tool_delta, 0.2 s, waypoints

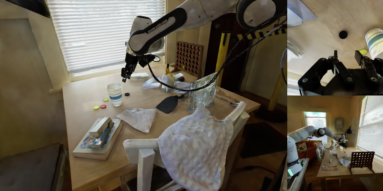R -120 333 840, -35 92 16, -41 1 -91, 49. Camera 441, -3 47 88, 100 6 0

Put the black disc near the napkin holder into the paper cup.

R501501527498498498501
